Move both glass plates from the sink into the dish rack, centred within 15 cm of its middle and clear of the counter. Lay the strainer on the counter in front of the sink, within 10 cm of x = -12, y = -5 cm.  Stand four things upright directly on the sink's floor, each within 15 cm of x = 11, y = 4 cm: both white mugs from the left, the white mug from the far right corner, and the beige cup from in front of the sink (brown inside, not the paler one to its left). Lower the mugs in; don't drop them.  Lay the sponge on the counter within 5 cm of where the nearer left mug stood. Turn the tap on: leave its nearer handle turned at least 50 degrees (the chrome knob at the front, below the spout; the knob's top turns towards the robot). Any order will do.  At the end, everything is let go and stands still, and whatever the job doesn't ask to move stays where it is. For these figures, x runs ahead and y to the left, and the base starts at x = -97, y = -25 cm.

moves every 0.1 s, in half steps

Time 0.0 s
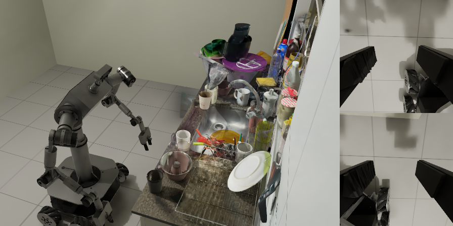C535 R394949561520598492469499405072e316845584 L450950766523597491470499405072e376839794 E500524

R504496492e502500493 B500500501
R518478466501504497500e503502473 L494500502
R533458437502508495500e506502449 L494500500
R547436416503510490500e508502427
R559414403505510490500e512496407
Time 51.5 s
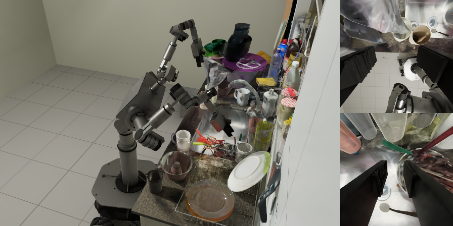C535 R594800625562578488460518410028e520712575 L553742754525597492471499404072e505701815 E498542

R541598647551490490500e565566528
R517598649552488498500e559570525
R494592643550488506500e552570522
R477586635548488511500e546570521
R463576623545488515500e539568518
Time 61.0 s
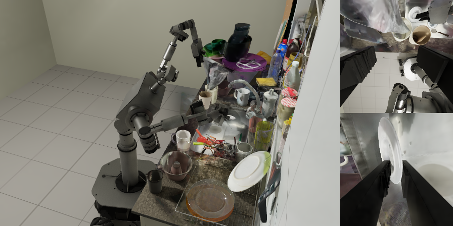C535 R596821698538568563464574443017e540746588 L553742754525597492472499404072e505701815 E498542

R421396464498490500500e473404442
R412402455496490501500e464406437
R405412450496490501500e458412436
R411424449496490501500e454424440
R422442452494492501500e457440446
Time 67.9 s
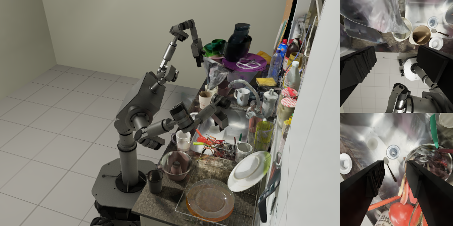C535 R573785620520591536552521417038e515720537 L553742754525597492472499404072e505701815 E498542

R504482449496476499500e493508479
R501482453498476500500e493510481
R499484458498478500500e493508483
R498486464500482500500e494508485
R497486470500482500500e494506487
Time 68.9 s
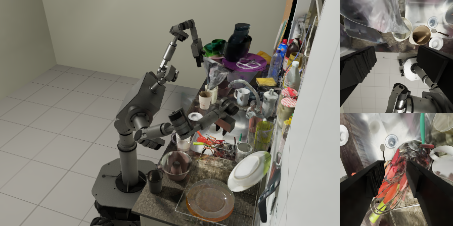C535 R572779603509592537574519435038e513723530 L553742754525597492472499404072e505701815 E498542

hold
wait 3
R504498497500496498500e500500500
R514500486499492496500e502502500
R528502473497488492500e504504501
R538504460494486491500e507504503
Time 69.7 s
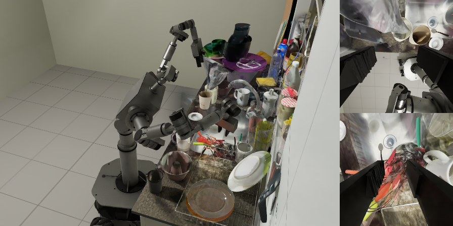C535 R576779599510592537579515441038e513724530 L553742754525597492472499404072e505701815 E498542

R543506451492482489500e509504503
R546506444490480489500e509506505
R543506441490478489500e509506505
R541508439490478489500e507506503
R536506444491482491500e507504503
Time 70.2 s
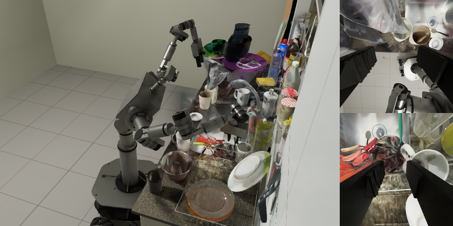C535 R588781583513594531591501458038e516725531 L553742754525597492472499404072e505701815 E498542

R529504451493484493500e506504501
R520504462495488495500e504504499
R511504478495494497500e502502500
R503500493e500500498
hold
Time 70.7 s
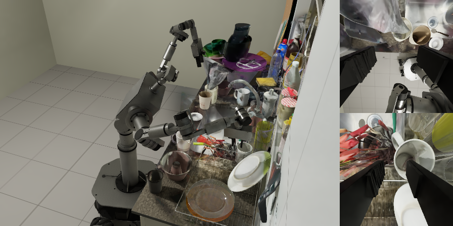C535 R591782576514595528594496465038e517726531 L553742754525597492472499404072e505701815 E498542

hold
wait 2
R505510503
R507522507
R505526507
R505522507502500500500
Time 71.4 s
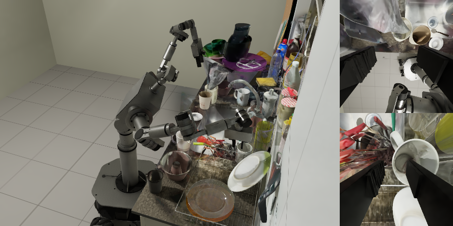C535 R593786577514595528594496465038e518727531 L553742754525597492472499404072e505701815 E498542

R505520505
R503522506
R501522508
R501520506
R503514504
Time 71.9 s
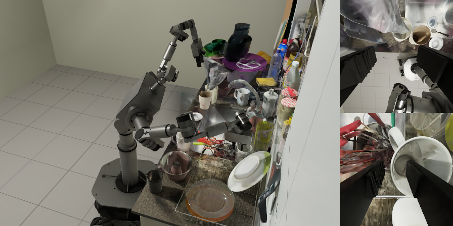C535 R594791579514595528594496465038e519729530 L553742754525597492472499404072e505701815 E498542

R503512504
R501514504
R501512504
R500504502500500500462
R500500500500500500462
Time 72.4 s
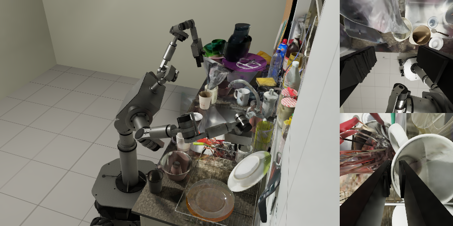C535 R594794580514595528594496465010e519730530 L553742754525597492472499404072e505701815 E498542

R500500500500500500489
R500500500500500500492
R500500500500500500492
R500500500500500500492
R500488500
R500476500
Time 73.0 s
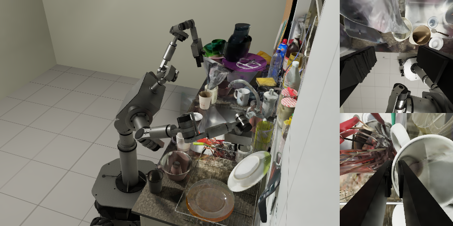C535 R594793580514595528594497465009e519729531 L553742754525597492472499404072e505701815 E498542

R502472502
R503472508
R503478506
R502490502
hold
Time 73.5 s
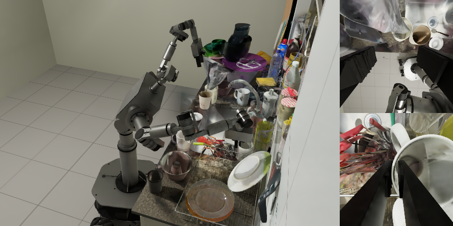C535 R594788580514595528594497465009e519727533 L553742754525597492472499404072e505701815 E498542

hold
hold
R499470520499500496492e495486507
R496402563500500484492e482456527
R482334606501500469492e460424545
R458306620500500464492e439410552
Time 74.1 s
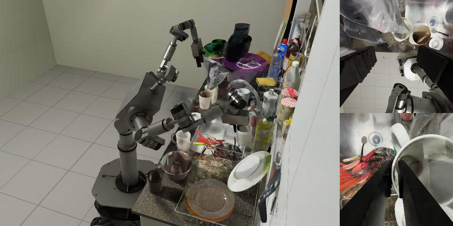C535 R591764596528592528592483464009e515718539 L553742754524597492472499404072e505701815 E498542

R443326604499502468492e437420550
R454384568499502478492e453446536
R480454525498500490492e480478515
R498492502
R500500500
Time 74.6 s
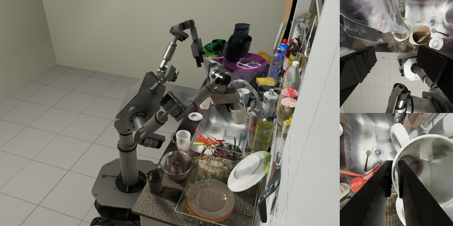C535 R584744608540588527588471463009e507708546 L553742754524597492472499404072e505701815 E498542

hold
hold
R504510510498498500492e507502507
R514538540496492503492e526506526
R522578577493484507492e549514551
R522620610488476512492e568526574
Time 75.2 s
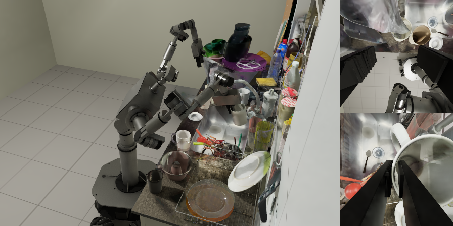C535 R587752616537589526591472469009e511709550 L553742754524597492471499404072e506701815 E498542

R509654634488470514492e579542589
R491682647491466518492e582560596
R467698651493464519492e579576601
R444700645495464521492e570586598
R425686627498468523492e557590590
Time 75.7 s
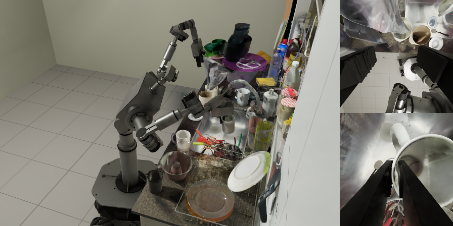C535 R581804659512595529599487504009e533727577 L553742754524597492471499404072e506701815 E498542

R418658606501474520492e540584575
R425618579502480516492e527568554
R450570544502488510492e513542532
R482526515501496504492e504516514
hold
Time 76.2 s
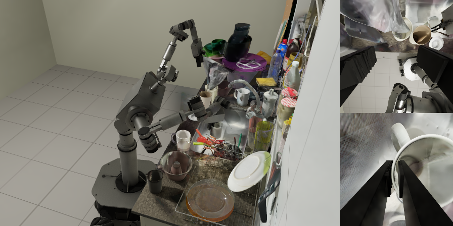C535 R568826674498595531598496517009e539740589 L553742755524597492472499404072e505701815 E498542

hold
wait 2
R500506502
R498516502
R500516500
R500514500
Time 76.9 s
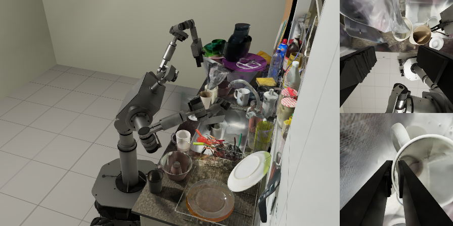C535 R569828674498595531598496517009e539741589 L553742755524597492472499404072e505701815 E498542

R500508500
R500506500
R500504500498500500530
R500500500498500500530
R498500500500500500512
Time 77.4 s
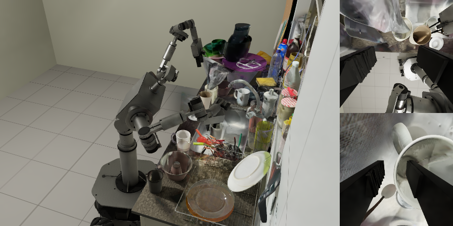C535 R569829675498595531599496517038e539742589 L553742755524597492472499404072e505701815 E498542

hold
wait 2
R501488496
R501476492
R501472492
R501480494
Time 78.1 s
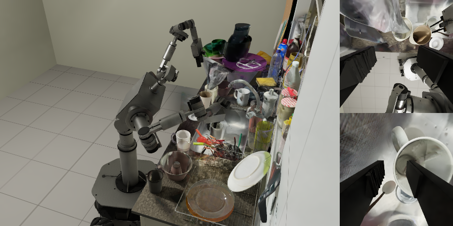C535 R569825674499595531599496516038e539740588 L553742755524597492472499404072e505701815 E498542

R501480494
R501476492
R503472491
R501476492
R502488498
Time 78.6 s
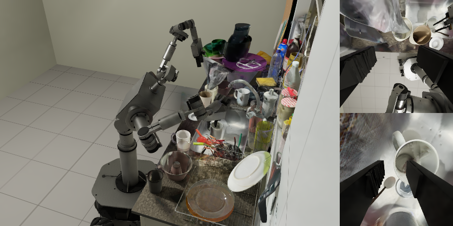C535 R569820672499595531599496517038e538737586 L553742755524597492472499404072e505701815 E498542

hold
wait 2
R502498498e499498496
R512496496503504495500e498492490
R525494494505512491500e495484481
R537488488506518487500e492478475
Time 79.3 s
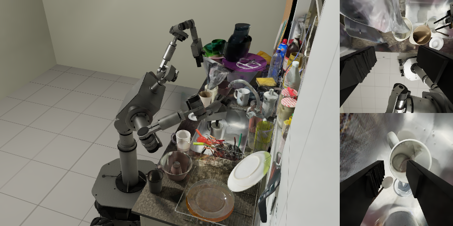C535 R572819671503594533599493513038e537735585 L553742755524597492472499404072e505701815 E498542

R544484485512520484500e489472465
R548478481515522481500e485466458
R547472477517526481500e482464452
R544466473522528482500e478464449
R538460472526526484500e473462445
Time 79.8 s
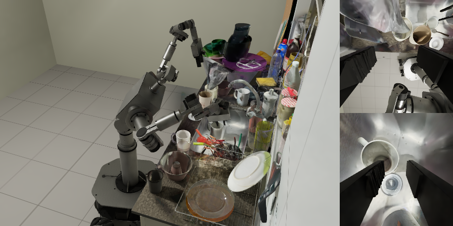C535 R584812667527586544596476487038e533727573 L553742755524597492472499404072e505701815 E498542

R528458469528524488500e471464442
R517454467533524491500e467466440
R507452465535522493500e462466437
R493450467538520496500e460470439
R481448469540516500500e460476439
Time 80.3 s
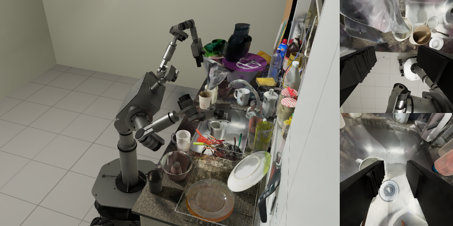C535 R588799659545565561588478458038e524718557 L553742755524597492472499404072e505701815 E498542

R471450470539514504500e461480441
R465450471539512506500e461484447
R460452476537508506500e462488451
R458458478534506509500e467492459
R461464482530504510500e470494464
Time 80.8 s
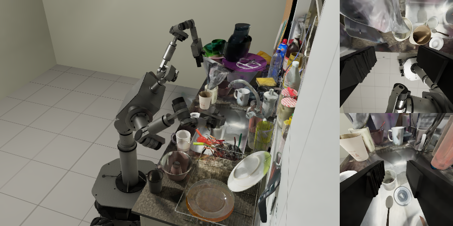C535 R577785653548540578584504446038e514714543 L553742755524597492472499404072e505701815 E498542

R465468485525504506500e475496471
R474476488517502505500e482498478
R487488492509500505500e490498487
R495494497e497500496
R500500500
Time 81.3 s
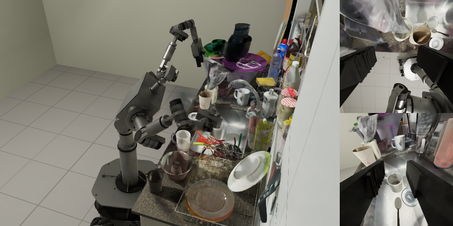C535 R572781650548532582583514446038e510713538 L553742754524597492472499404072e505701815 E498542

hold
hold
hold
R515496494504504499500e499496506
R551486476514514502500e505498507
R590480454523524507500e511502508
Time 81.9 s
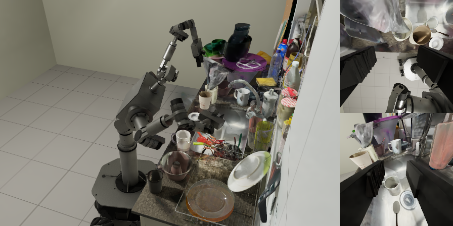C535 R579779647553526580579520442038e511713540 L553742754524597492472499404072e505701815 E498542

R617472431531528505500e516506510
R623466416535528503500e520506511
R611462410535524501500e520506513
R586464416530516497500e518506511
R563474434520510497500e516506510
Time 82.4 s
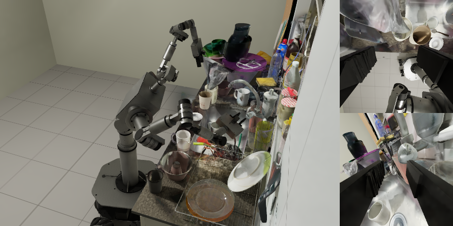C535 R608769625569503572565541436038e516715542 L553742754524597492472499404072e505701815 E498542

R534486460510506498500e509504507
R512496486e504502501
hold
hold
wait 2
R505500507502500498526
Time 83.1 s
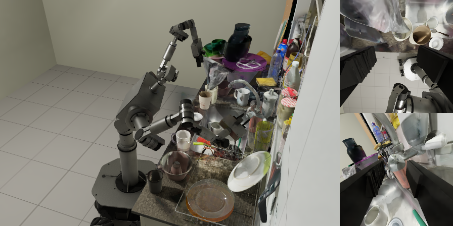C535 R611767622571500571564542436048e517715543 L553742754524597492472499404072e505701815 E498542

R512500512502500498526
R517502516500500500505
R519500519
R515502518
R515502518
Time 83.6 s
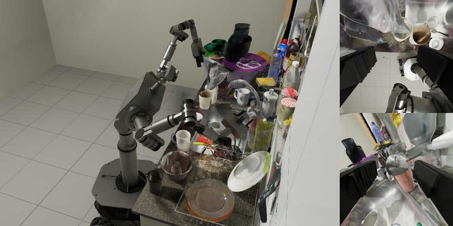C535 R615768626570499571565542436064e520717546 L553742754524597492472499404072e505701815 E498542

R519500519
R517500518
R515500516
R515500516
R507500509500500500466
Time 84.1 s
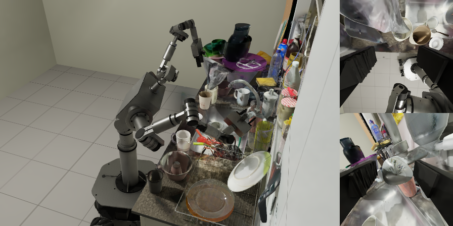C535 R619767630570499571565541436064e523718550 L553742754524597492472499404072e505701815 E498542

R500500502500498500466
R502500498500500502490
R500500500500500500492
R500500500500500500492
R500498500500500500492
R500498500474500474490
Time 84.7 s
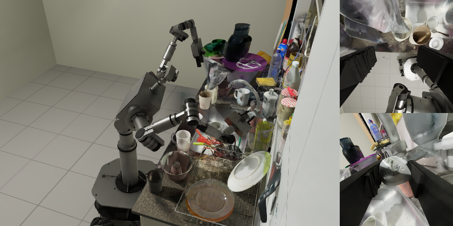C535 R620768630571500571566536434039e523718551 L553742754524597492472499404072e505701815 E498542

R500500500450500449490
R500500500445500444490
R500500502445500444490
R500502500445502444490
R500502500445500444490
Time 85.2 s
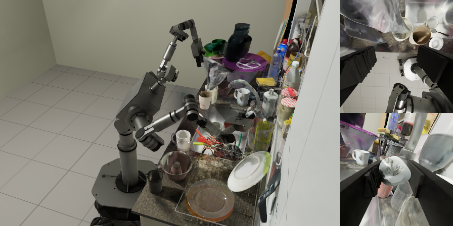C535 R620767630571499571565461435039e523715558 L553742754524597492472499404072e505701815 E498542

R500500500445500444490
R500500500445502444490
R498502502469500470526
R500500502493500497526
R500500500500500500507
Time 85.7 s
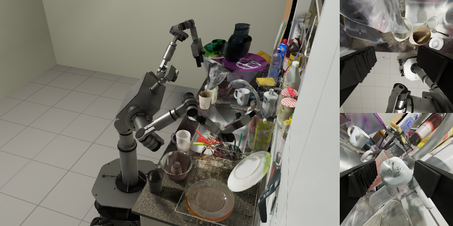C535 R619767631570499571548426452064e523713564 L553742754524597492472499404072e505701815 E498542

hold
hold
hold
R493500493
R488500488
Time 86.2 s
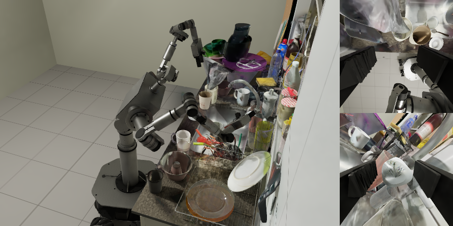C535 R619767631570499571548427452064e523713563 L553742754524597492472499404072e505701815 E498542

R488500488
R490498487
R490498489
R493498493
R493496493
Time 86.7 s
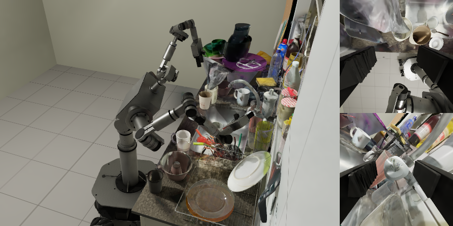C535 R616767628570499571548427452064e522712561 L553742754524597492472499404072e505701815 E498542

R493496493
R495496493
R495496495
R495494495
R495494495
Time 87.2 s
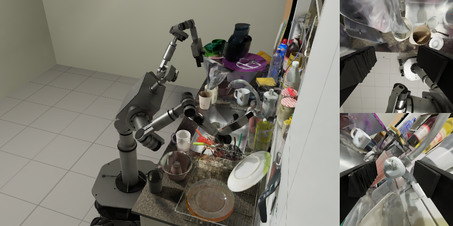C535 R615766626570499571548426452064e520711560 L553742754524597492472499404072e505701815 E498542

R495496495
R495496497
R497496496
R497498496
R497498496
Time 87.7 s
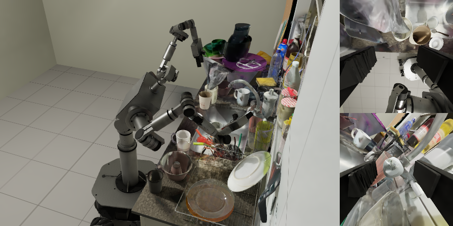C535 R614766625570499571548426452064e519710559 L553742754524597492472499404072e505701815 E498542

R495498497
R497496496
R498496498
R498498498
R497498496
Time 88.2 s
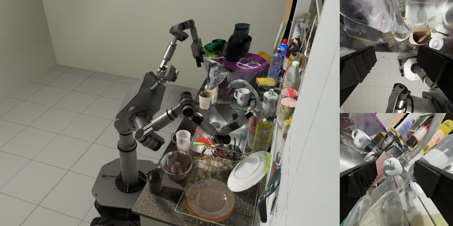C535 R613765624570499571548426452064e518710559 L553742754524597492472499404072e505701815 E498542

R495498497
R497496496
R497496496
hold
hold
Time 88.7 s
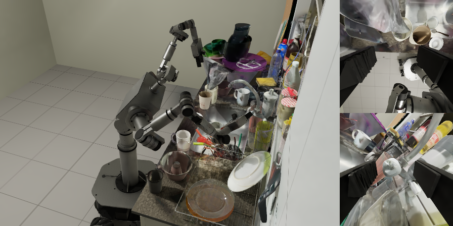C535 R612764624570499571548426452064e518709558 L553742754524597492472499404072e505701815 E498542

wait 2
R496496501498498500500e494494501
R482486501496496503500e478482503
R464472500495492505500e458466503
R451462496493490507500e438456504
R443456485489492510500e422450504
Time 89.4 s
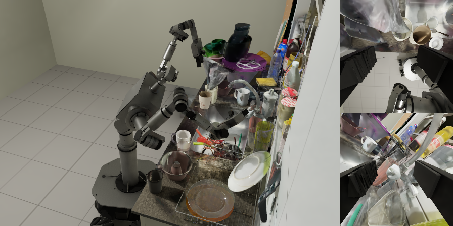C535 R603759622565506575555427459064e507702559 L553742754524597492472499404072e505701815 E498542

R439452469487494508500e407448502
R440452455487498508500e401454501
R445458444487504508500e397462500
R450462441489508508500e401470499
R459468442491510507500e413480501
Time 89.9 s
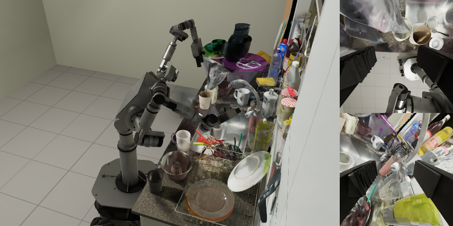C535 R589749609565522572562429466065e483692559 L553742755524597492472499404072e505701815 E498542

R468474452492510503500e431488501
R481486471496506501500e458494500
R492492489e484498500
hold
hold
